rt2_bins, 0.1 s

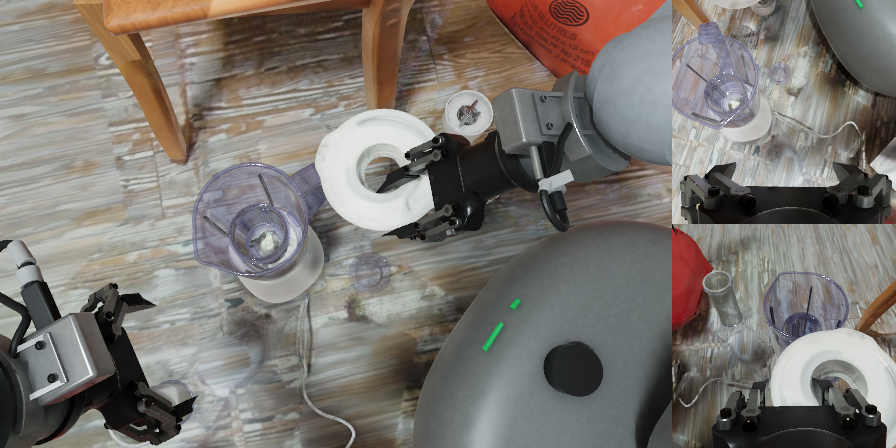R 387 23 408, 38 44 -81, 75 -66 -1, 45. L 459 268 429, -10 -23 -97, -92 39 0, 96. Camera 345 157 1007, 12 -15 -98, -77 -64 0

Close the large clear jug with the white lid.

0 140 145 131 126 129 132 255 128 129 128 129 128 128 0
